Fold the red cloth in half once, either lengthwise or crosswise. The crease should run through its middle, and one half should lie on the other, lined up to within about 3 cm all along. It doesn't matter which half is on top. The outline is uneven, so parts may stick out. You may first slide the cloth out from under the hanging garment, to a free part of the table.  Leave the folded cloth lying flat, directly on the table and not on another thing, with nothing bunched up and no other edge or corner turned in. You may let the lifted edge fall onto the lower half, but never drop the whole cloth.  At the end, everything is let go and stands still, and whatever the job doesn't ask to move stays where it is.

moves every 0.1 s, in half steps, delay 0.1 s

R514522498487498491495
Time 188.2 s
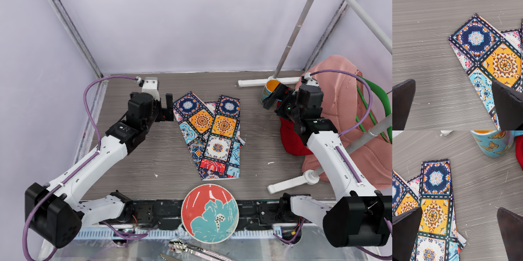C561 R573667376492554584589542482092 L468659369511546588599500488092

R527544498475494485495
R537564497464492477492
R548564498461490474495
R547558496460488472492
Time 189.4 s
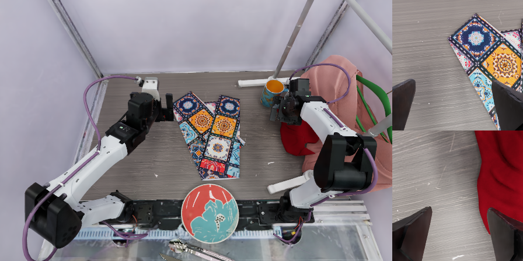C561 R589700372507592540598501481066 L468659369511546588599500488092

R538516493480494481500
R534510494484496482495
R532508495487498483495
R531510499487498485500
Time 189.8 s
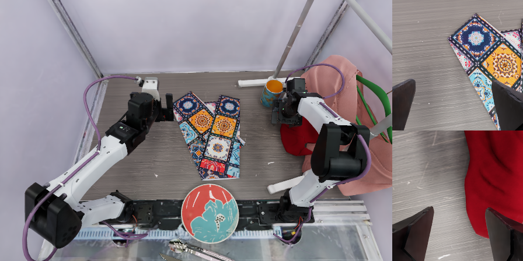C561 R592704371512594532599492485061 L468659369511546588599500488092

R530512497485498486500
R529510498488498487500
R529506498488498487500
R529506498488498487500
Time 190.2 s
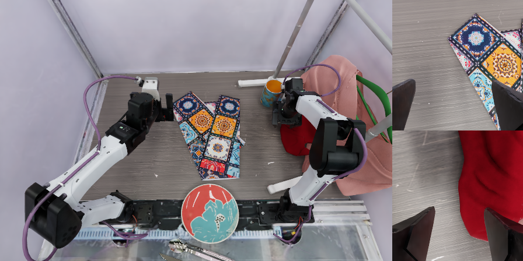C561 R594707371515595526598488487061 L468659369511546588599500488092

R527504498490500488500
R522500498493500490500
R520496496496500493500
R518492497496500493500
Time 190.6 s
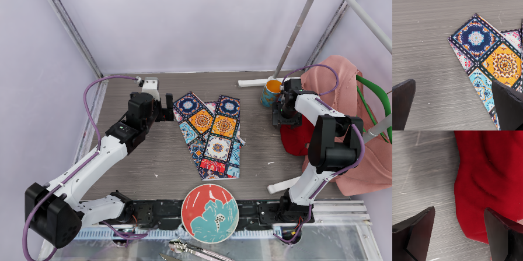C561 R596709370517596524598485488061 L468659369511546588599500488092

R518492499496502495500
R516492499496502495500
R515494500
R510498497
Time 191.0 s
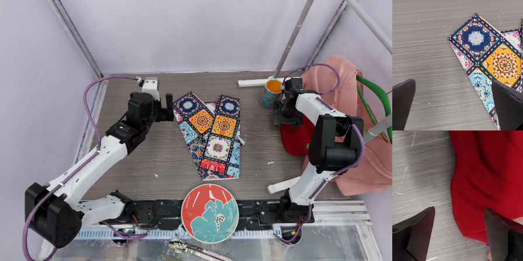C561 R597708371519595523598484488061 L468659369511546588599500488092

R503500495
hold
hold
hold
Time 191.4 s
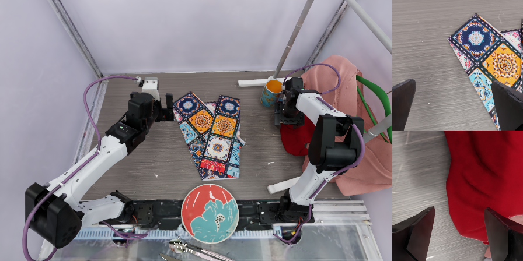C561 R598708370520596521598482488061 L468659369511546588599500488092

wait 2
R510516505
R516530506502498499500
R521540508
R517536507
R507536504
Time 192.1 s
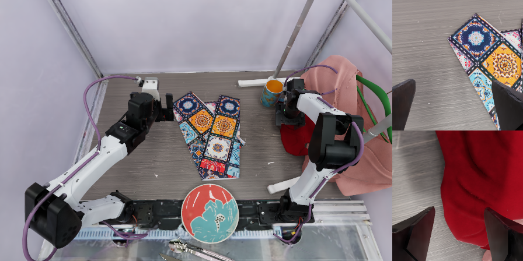C561 R601711370521596521598482488061 L468659369511546588599500488092

R501534504
R499534502
R498528501
R498526499
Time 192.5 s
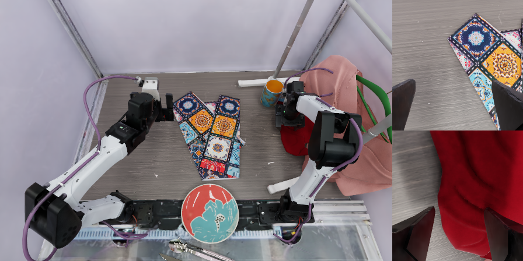C561 R601714371521595521598481488061 L468659369511546588599500488092

R498526499
R498530499
R497532497
R497528497
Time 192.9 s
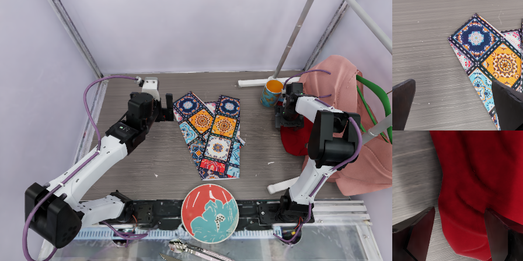C561 R602716371521595522598481488061 L468659369511546588599500488092

R497524497
R497522497
R497522497
R496522495
R496522495
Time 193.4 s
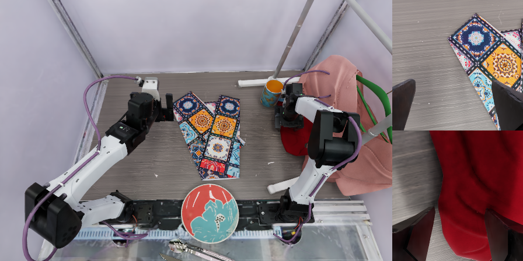C561 R602716371521595522598481488061 L468659369511546588599500488092

R494520495
R494518493
R492518494497498505500
R492518494497498505500
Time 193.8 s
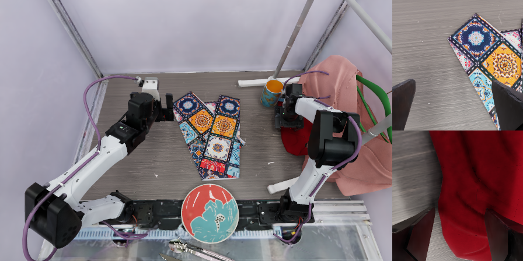C561 R602717372522595523597480488061 L468659369511546588599500488092

R492518494497498505500
R492518494497498505500
R492518494497498505500
R492518494497498505500
R492518494497498505500
R492518494497498505500
R492514494497498505493
R492510494497498505493
R492512494497498505489
R489514493498498507493
R489516493498498507488
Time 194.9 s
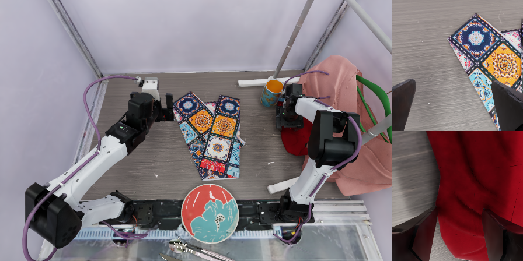C561 R603717372523595523597479489052 L468659369511546588599500488092

R489516493498498507491
R491518492498500507487
R491516492497500505491
R493516490497500505472
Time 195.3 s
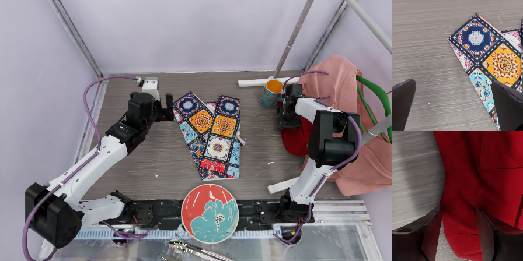C561 R602717372521595524598481489039 L468659369511546588599500488092

R495514491497500503476
R495512491497500503478
R495512491497500503478
R495512491497500503479
R495512491
R495512491
R495512491
R495512491
R495512491
R495512491
R495512491
R495512491
R495512491
R495512491
R495512491
R495512491
R495512491
R493504492497506503490
R492496494497512503490
R481494493497524503490
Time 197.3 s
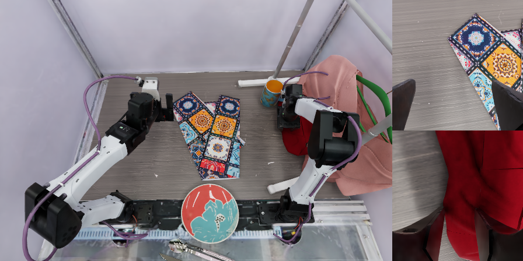C561 R602717372521595524598481489037 L468659369511546588599500488092

R471490494497538503490
R458492494495548504490
R449492490494554502490
R442492482494556502490
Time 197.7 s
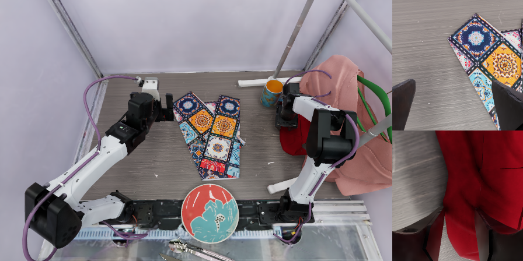C561 R598717373523595521595482473037 L468659369511546588599500488092

R441492472494556502490
R436490461494552502490
R434490453494546502490
R428488442493532498490
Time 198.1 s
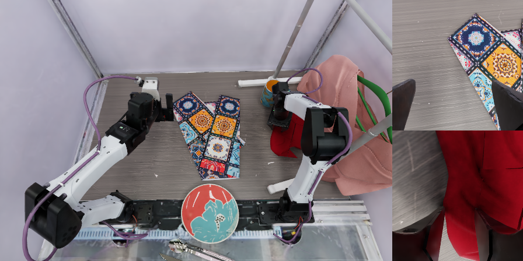C561 R591717372528595516587482453037 L468659369511546588599500488092

R424484433491518497490
R428480426483504486490
R430478421479494477490
R442474425473490466490
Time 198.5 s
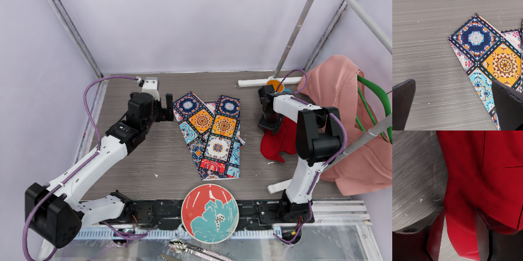C561 R579717366532594512584477451037 L468659369511546588599500488092

R458472431473488458490
R472470442475486453490
R479468444477482452490
R478466442479480452490
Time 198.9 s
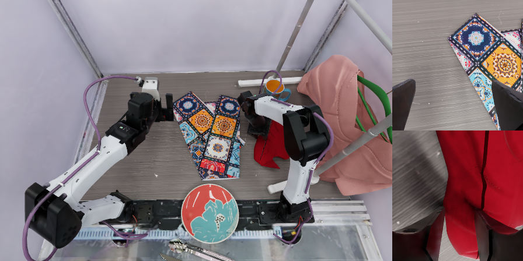C561 R572716359547588508583459463037 L468659369511546588599500488092

R479466444479476452490
R482464447481476449490
R483464451485474450490
R486454454488476452490
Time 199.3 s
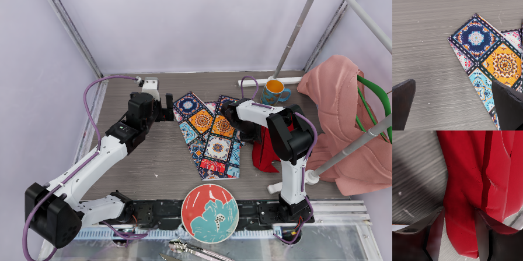C561 R567715352563577509577440478037 L468659369511546588599500488092

R487446458489476455490
R491410469493482469490
R497376482498484480490
R503348491502486501490
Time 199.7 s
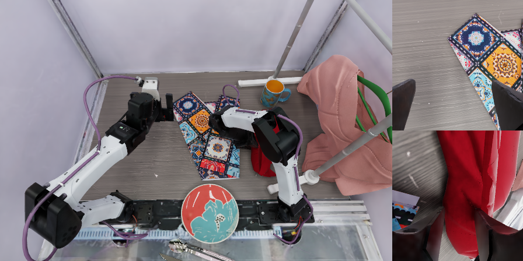C561 R563712347571569511570430490037 L468659369511546588599500488092

R506328492507486517490
R508352491507488517490
R505358488505488524490
R507370483500486527490
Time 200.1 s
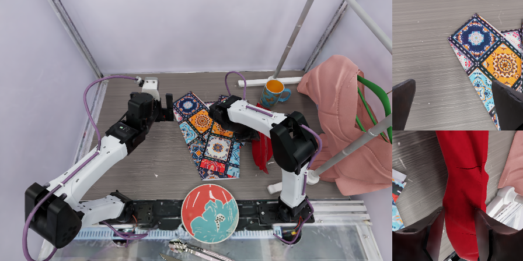C561 R561694349562576520579439488037 L468659369511546588599500488092

R513398480496490520490
R515416481498492513490
R515440481497494503490
R515460481495496497490
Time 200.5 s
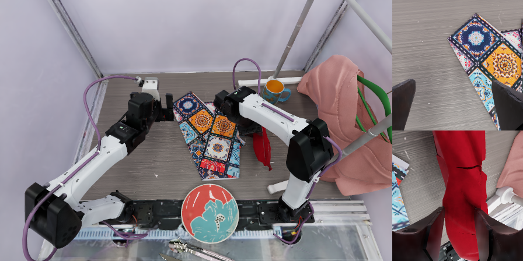C561 R560686349553582521585448492037 L468659369511546588599500488092

R514462485
R515460487
R513464488
R512470490
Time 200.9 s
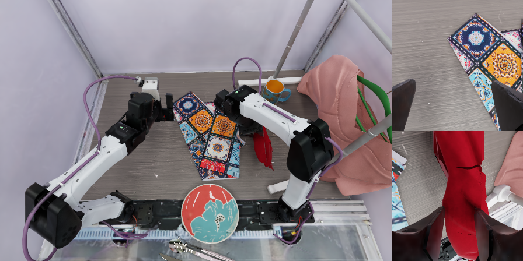C561 R560684348553582520585447494037 L468659369511546588599500488092

R510478493
R506488498
R502496501
R501502504
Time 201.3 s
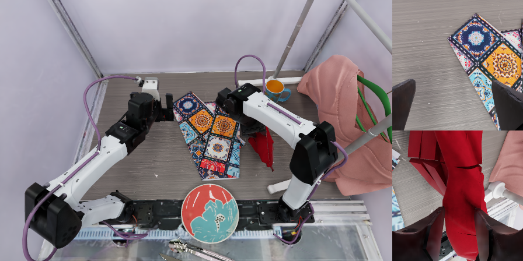C561 R561681346553582520585447494037 L468659369511546588599500488092

R501502504
R501502504
R499502504
R501502504
R501502504
R501502504
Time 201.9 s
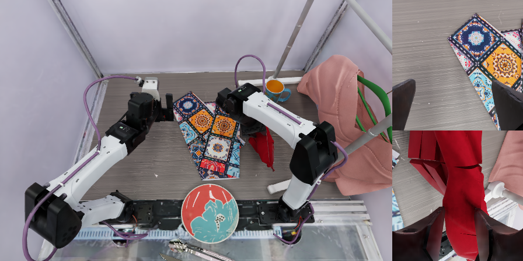C561 R562681346553582520584447494037 L468659369511546588599500488092

R499502504
R499504502
R499504502
R499504502
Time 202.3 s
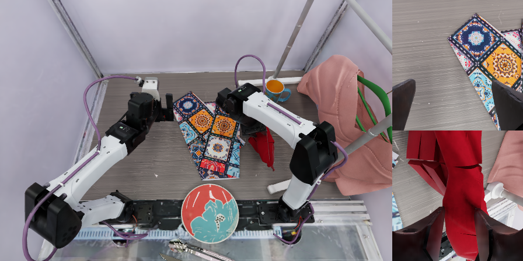C561 R562681347554582520584446494037 L468659369511546588599500488092

R499504502
hold
hold
R525520499499500496490
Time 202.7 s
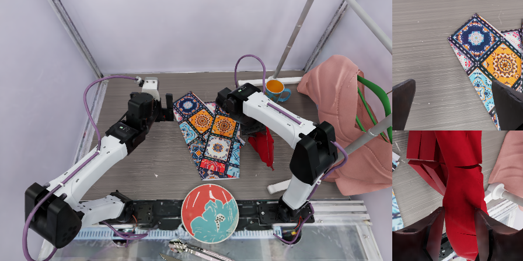C561 R561681347553582521584447493037 L468659369511546588599500488092

R550538500498500492490
R548534498498500494490
R554532505503500497490
R551532510506496498490
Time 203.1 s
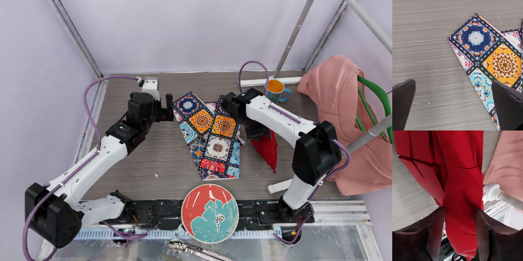C561 R569687346558579518581442494037 L468659369511546588599500488092

R542528506
R548534508
R550540512
R540534507502496506490
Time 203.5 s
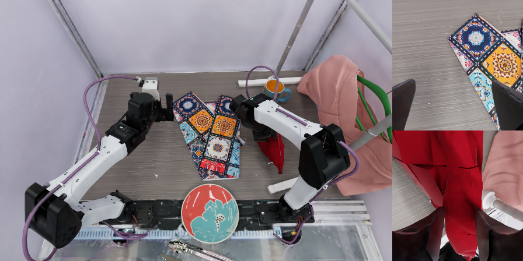C561 R578692346560577519580440493037 L468659369511546588599500488092

R542538508502496506490
R545540512502494508490
R526544509503496516490
R501538510504496526490
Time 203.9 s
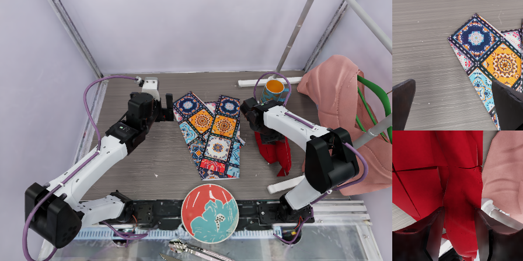C561 R588698345561578518579440493037 L468659369511546588599500488092

R452530512506494542490
R420530511508494554490
R408536507508496560490
R411542502505498559490
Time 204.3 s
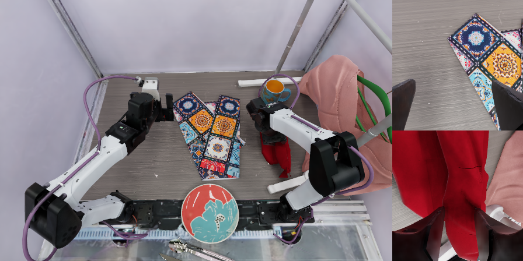C561 R583701347548585521588452492037 L468659369511546588599500488092

R423540500503498551490
R435540501503498545490
R449538503504498541490
R457538504505498538490
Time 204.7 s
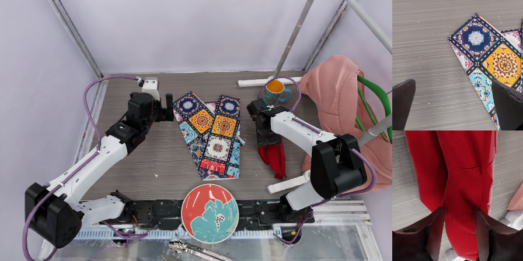C561 R576706345534592521594466493037 L468659369511546588599500488092

R462532507505498536490
R467522510505498530490
R473520508503498524490
R477520507502498520490
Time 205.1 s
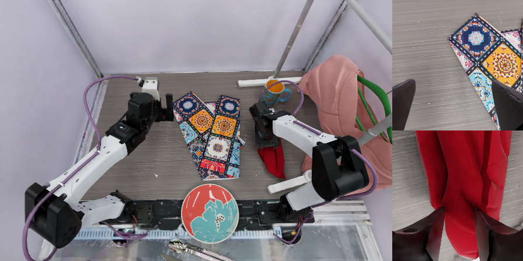C561 R574710346527594522596474491037 L468659369511546588599500488092

R481522506501498516490
R483524505501496516490
R482522503500496515490
R482518503500496515490
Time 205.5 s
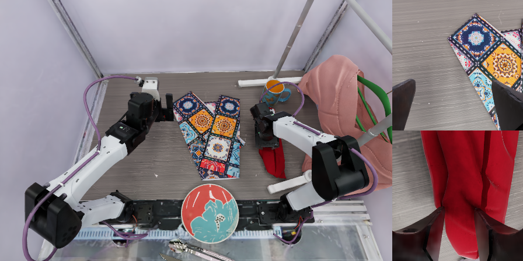C561 R574711346525594523597476491037 L468659369511546588599500488092

R480514504500496513490
R480512504500496513490
R480512502498498513490
R480512502498498513490
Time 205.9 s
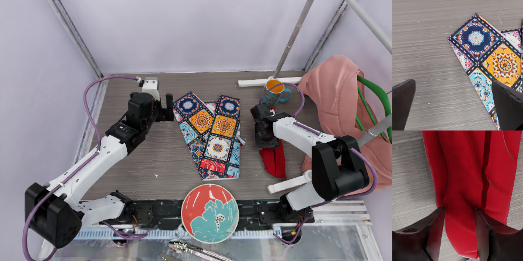C561 R574712346525594523597476491037 L468659369511546588599500488092

R482512501498498513490
R484510501499498511490
R487508500498498507490
R491506498
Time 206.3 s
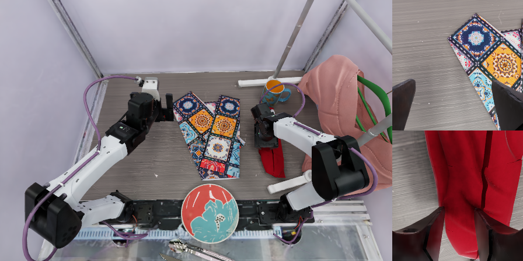C561 R572712347521595524598481491037 L468659369511546588599500488092

R495504497
R497504497
R499502496
R501502496
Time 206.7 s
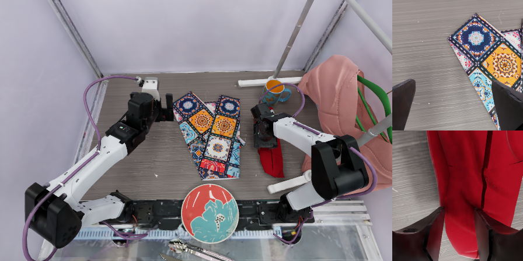C561 R571713347519595524598482492037 L468659369511546588599500488092

hold
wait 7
R499500498498500501514
R497500497498500501505
R495500497498500501512
